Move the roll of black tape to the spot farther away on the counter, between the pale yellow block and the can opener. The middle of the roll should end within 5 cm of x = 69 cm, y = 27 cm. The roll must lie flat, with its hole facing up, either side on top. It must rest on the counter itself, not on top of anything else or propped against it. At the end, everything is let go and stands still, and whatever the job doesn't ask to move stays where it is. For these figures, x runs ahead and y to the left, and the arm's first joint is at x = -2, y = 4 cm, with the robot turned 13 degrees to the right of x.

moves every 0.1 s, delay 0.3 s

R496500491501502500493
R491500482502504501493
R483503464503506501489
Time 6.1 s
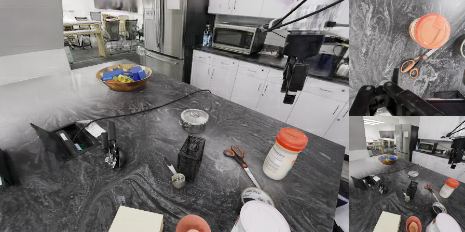C534 R581556359506599489458493410088e680489306

R476506449504507502494
R472516438504507503489
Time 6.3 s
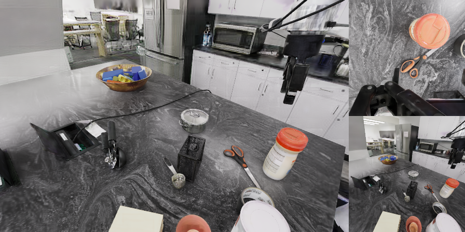C534 R580556358506599490457493410081e680489305

R472526432505507504494
R477542437504508504489
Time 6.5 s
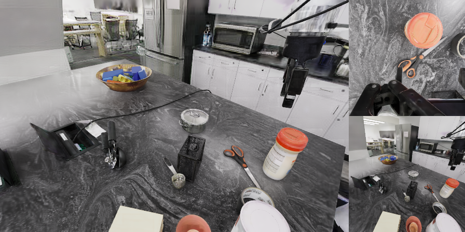C534 R576556352506599491455495411074e680489305

R481555444504509504494
R489567458504509503487
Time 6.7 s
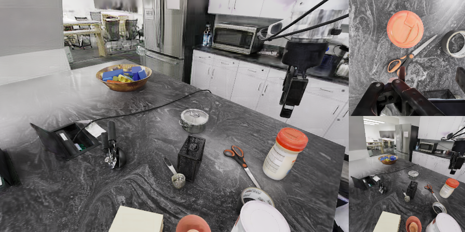C534 R571559341505600493453496412068e680489304

R494575469504509503492
R498574480503509503487
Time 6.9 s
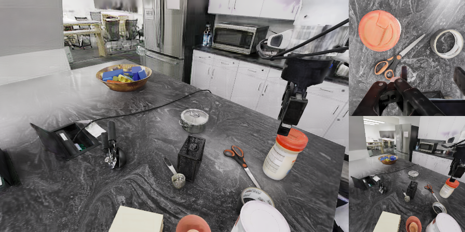C534 R567567331504600495450497413063e680489302

R500570488503508503493
R501554494502506502500
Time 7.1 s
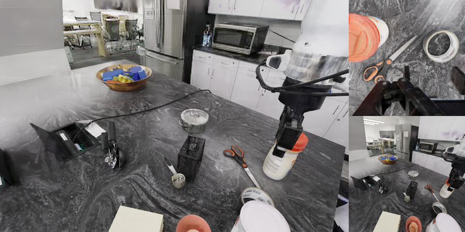C534 R565578326503600497447499415055e679489302

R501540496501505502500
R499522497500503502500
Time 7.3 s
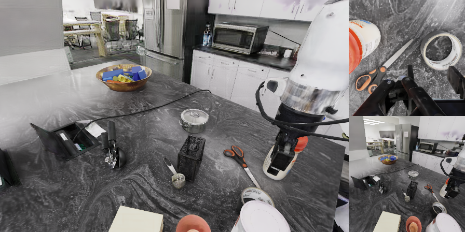C534 R565589323501600499444500417048e678489301

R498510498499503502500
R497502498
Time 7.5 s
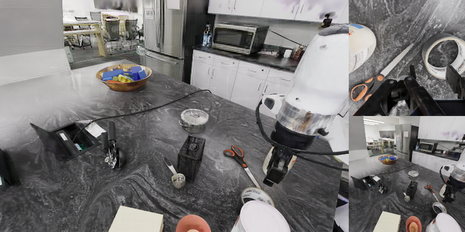C534 R566597323501600501443501418048e676489302

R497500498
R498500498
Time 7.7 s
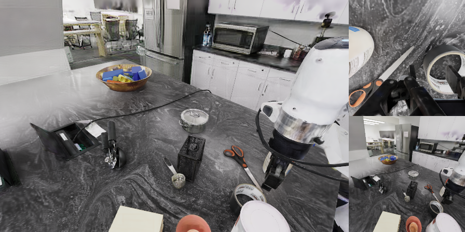C534 R566599323501600500443501418048e675488302

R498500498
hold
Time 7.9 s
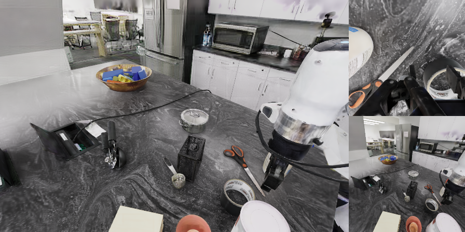C534 R566599323501600500442501418048e675488302

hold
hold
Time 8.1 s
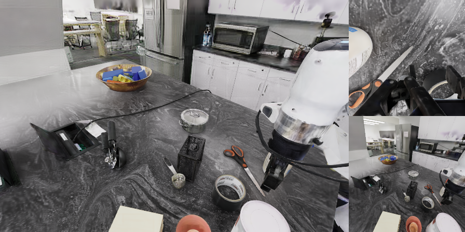C534 R566599323500600500442500419048e675488302

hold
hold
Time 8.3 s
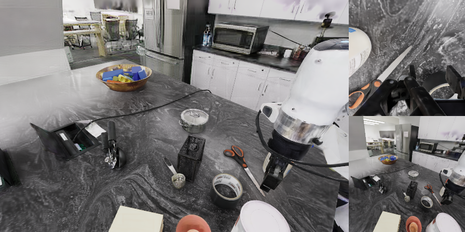C534 R565599323500600499441499419048e675488302

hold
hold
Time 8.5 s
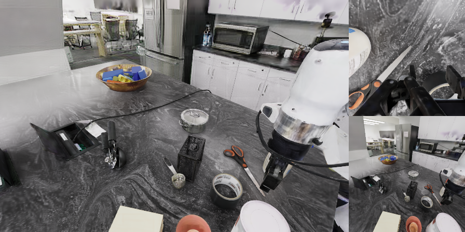C534 R565599322500600500441499419048e675488302

R489499507
R478499514
R467500522
R458502528
R459503528500498497500
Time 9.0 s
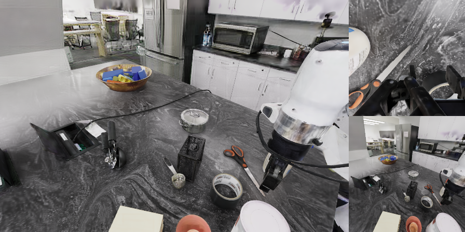C534 R564599323498600500441499420048e674488302

R462514525500498497500
R465522523500498497500
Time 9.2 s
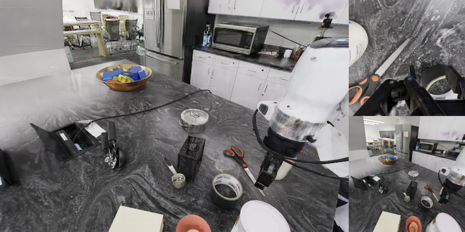C534 R560598326497600500440498420048e670487304

R475535517501498497500
R483544512501498497500
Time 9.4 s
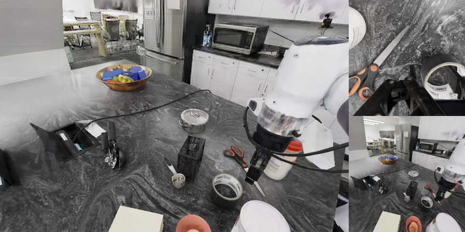C534 R555599329497600500440498420048e664486306

R489540508501498497500
R493533506
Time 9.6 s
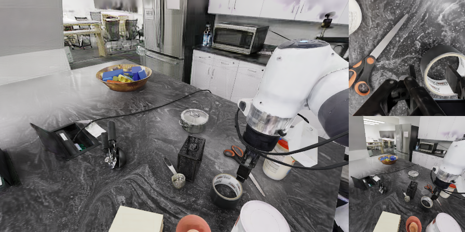C534 R551603331498600499440498420048e658486310

R496520506501499498460
R497510507501499499460
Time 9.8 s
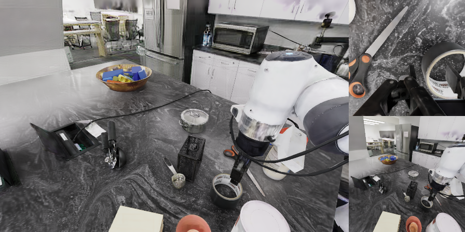C534 R549610332499600499441498420048e653486312

R498504507502499499460
R499502507502499499465
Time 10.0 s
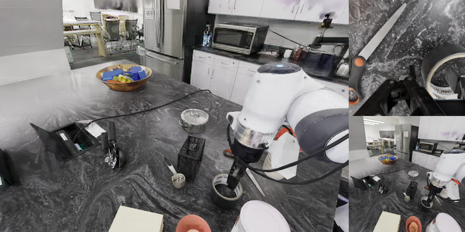C534 R549614331499600498441498420045e650486314

R499501507502499499474
R499501507502499499483
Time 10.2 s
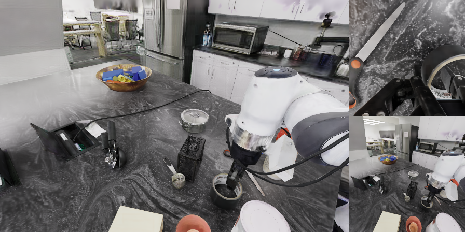C534 R548614331499600498441498420026e649486315

R499501506502500499491
R499501504501500499491
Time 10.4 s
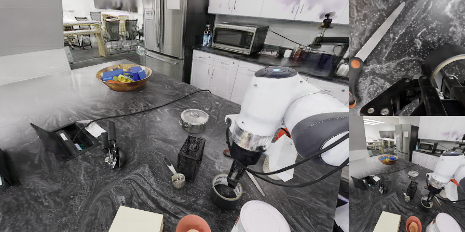C534 R548614332499600499441498419009e649486315

R498501503500500499491
R498501502
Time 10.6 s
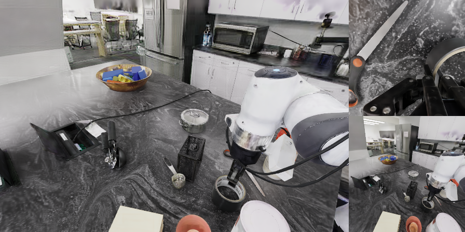C534 R549614332500600500441499419008e649486315

R499501501
hold
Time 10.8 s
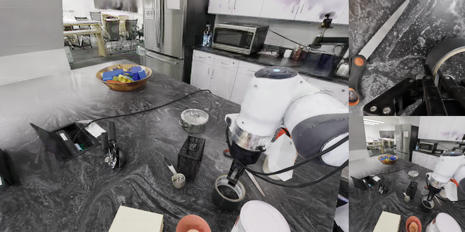C534 R549614333500600500441500419008e648486315

hold
R501493500
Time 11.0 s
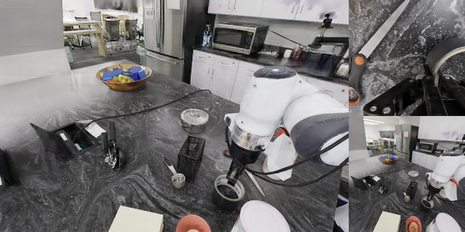C534 R548614333500600500441500419008e648486315

R501485500
R501471500
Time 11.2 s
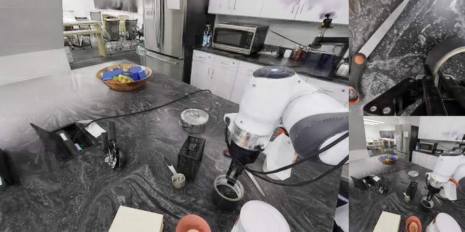C534 R548614333500600500441500419008e648486315

R502459499
R504455498
R506455498
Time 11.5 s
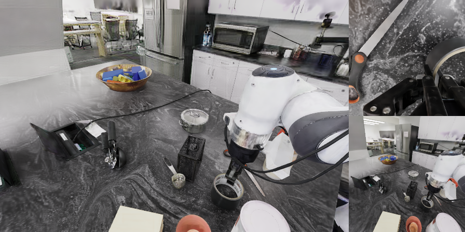C534 R547613334500600500441500419008e648486315

R508467496
R508478495
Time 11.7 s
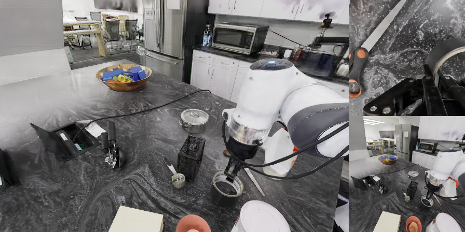C534 R546608334501600500441501420008e650486314

R508487494
R508491494
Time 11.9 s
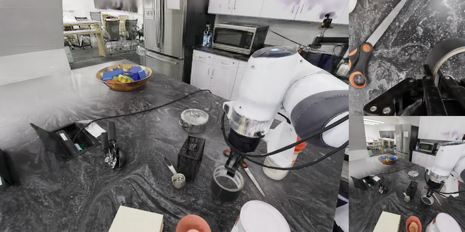C534 R546603335501600501440502420008e652486313

R508491494
R507491494
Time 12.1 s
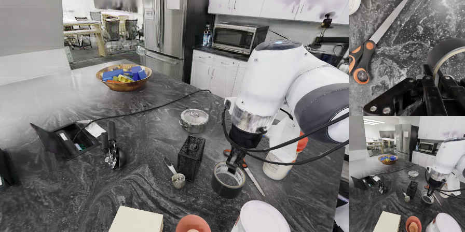C534 R546602335501600502440502420008e653486312

R506491494
R505493495
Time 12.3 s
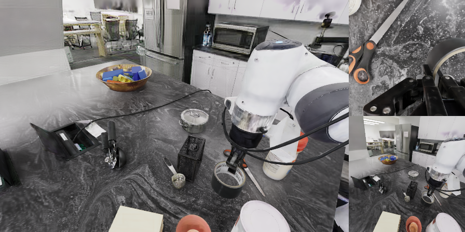C534 R547602335501600501440502420008e653486312

R504497496
R503500498
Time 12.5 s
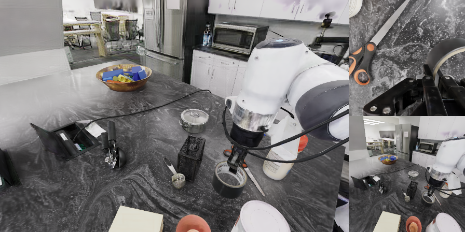C534 R547600334501600500441501420008e654486312

R503503500
R501503501
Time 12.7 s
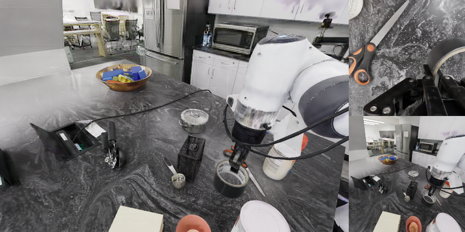C534 R548599333500600500441500419008e655486311

R500502501
R498501500
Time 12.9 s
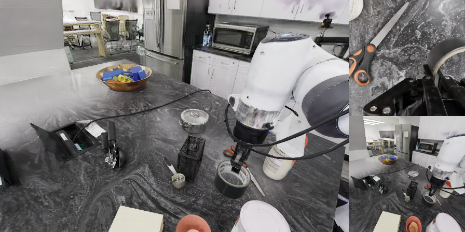C534 R548599333500600500441500419008e656486311

R498500500
R497500500
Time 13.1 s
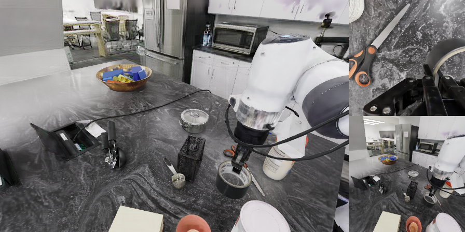C534 R549600333501600500441500419008e656486311

R498500500
R497500500
R498500500
R497500500
R498500500
R498500500
R498500500
R498501500
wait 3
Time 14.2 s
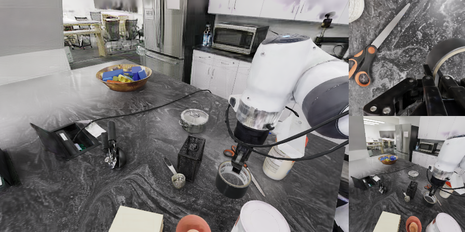C534 R549599333500600500441500419008e656486311

hold
R496490495
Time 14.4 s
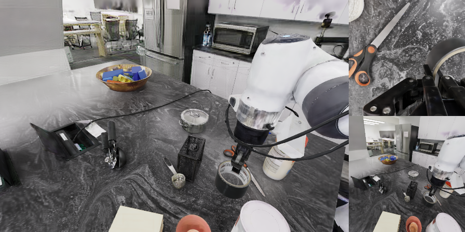C534 R548599333500600500441500419008e656486311

R492479490
R484464485
R480452481
R469443480
R458440482
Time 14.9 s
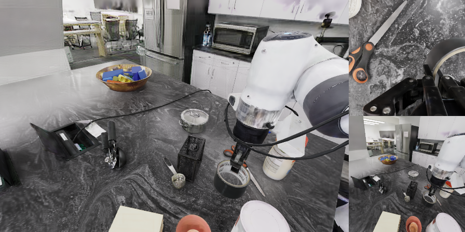C534 R546596332499600500442499418008e656486311

R444448489500502497491
R431459498501502496491
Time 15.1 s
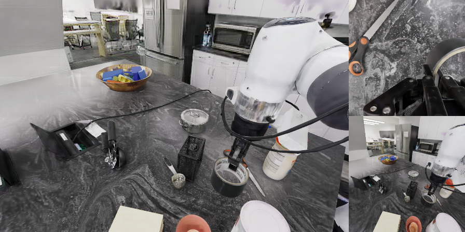C534 R541588328498600500443498418008e656486311

R421477509500502495491
R415490516500502495491
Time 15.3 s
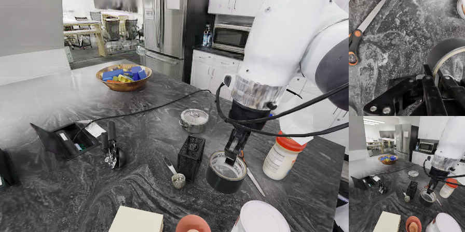C534 R535578325496600500443497418008e654486312

R411505521499502494491
R411514523499503494491
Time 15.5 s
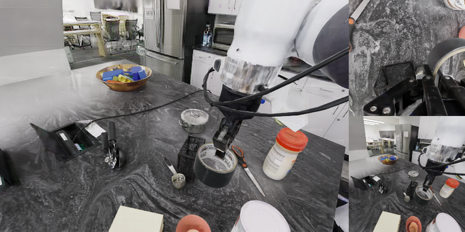C534 R525572324495600501443498418008e646487315

R415529522500503495491
R420540521500503495491
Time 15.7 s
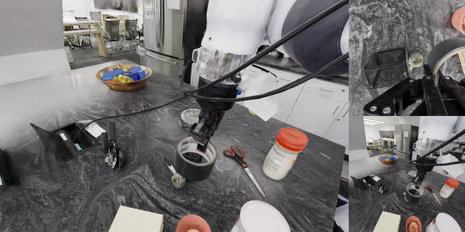C534 R513571327496600500443498418008e635489321

R434555518501503496491
R445566516501503496491
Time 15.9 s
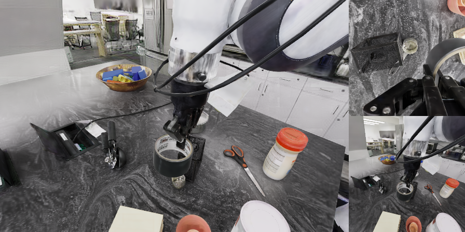C534 R500574330496600499443497418008e623495327

R460569514501503496491
R469568512502503498491
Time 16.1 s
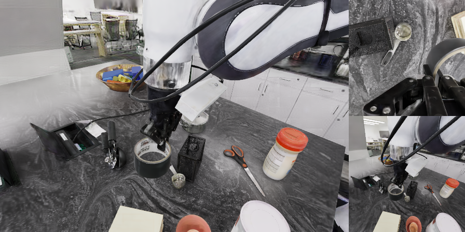C534 R490581332497600499443497418008e613502331

R478559510503502499491
R485550508503502500491
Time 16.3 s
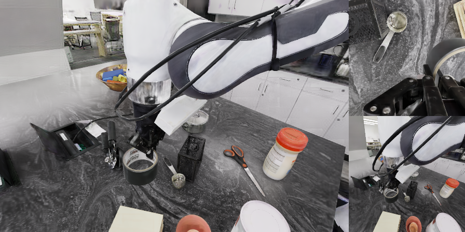C534 R485592333500600498443498418008e605508333

R490536507503502500491
R493526507503502500491
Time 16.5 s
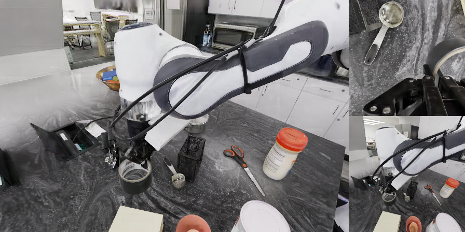C534 R481602334500600497443498418008e600514334

R496519508504502500491
R497516508504502500491
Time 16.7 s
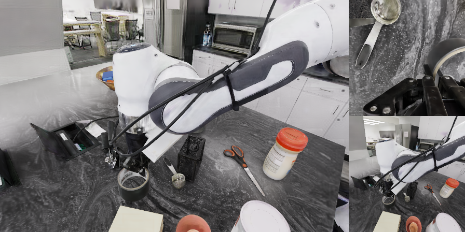C534 R480609334500600497443497418008e598516335

R498512507504502500491
R499509507504502500491
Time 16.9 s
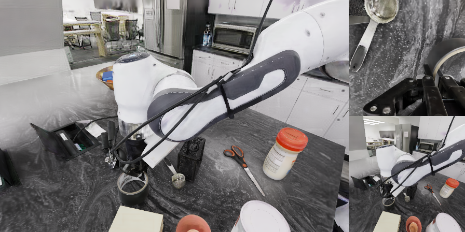C534 R479612334500600496443497418008e597518335

R499506507504502500491
R500505507504502500491
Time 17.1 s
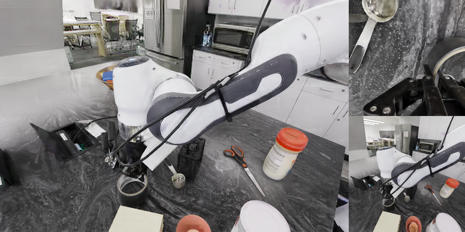C534 R479614334500600496443497418008e596518335

R500504507504502500491
R500505508504502500491
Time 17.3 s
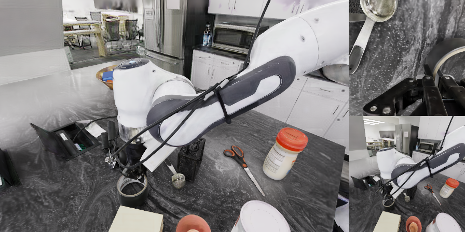C534 R479614334500600497443497418008e596519335

R501504506503502500491
R501503504
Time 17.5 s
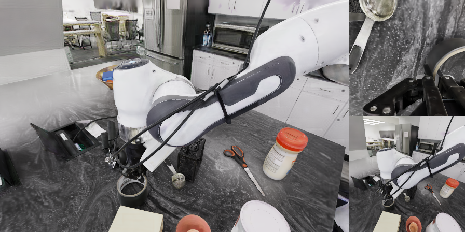C534 R479614334500600497442498418008e596519335

R501502502
R501502502
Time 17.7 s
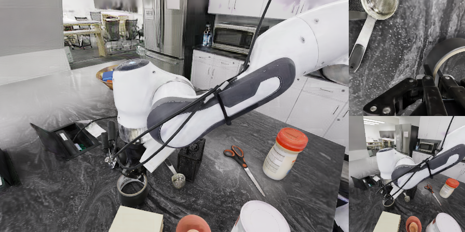C534 R479615335500600499441499419008e596519335

R501502502
R501502502501500499528
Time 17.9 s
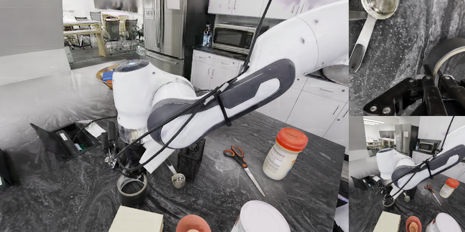C534 R479615335500600499441499419008e596519335

R501502502501500499528
R501502502500500499527
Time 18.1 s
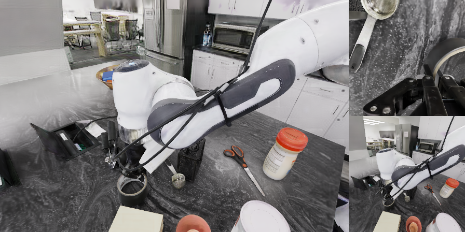C534 R479615335500600499441499419008e596519335

R500501499500500500518
R500499498499500500509
